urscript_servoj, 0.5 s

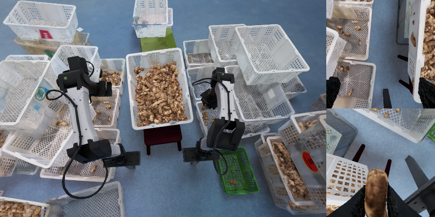R joints -13 79 72 -81 -4 44, 227 -270 474, 6 6 -100, -84 -53 -8, 25. L joints 12 77 98 -85 6 11, 271 274 607, 44 0 -90, -1 -100 -1, 94. Camera -170 -18 1214, 47 -1 -88, -6 -100 -2
servoj([-0.2325, 1.3836, 1.2630, -1.4056, -0.0665, 0.7651]) # right
rq_move(188) # right
servoj([0.2124, 1.3479, 1.7118, -1.4853, 0.0963, 0.1935]) # left
rq_move(0) # left

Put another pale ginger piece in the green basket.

servoj([-0.8292, 1.3316, 0.8497, -1.0887, -0.0692, 0.3015]) # right
rq_move(255) # right
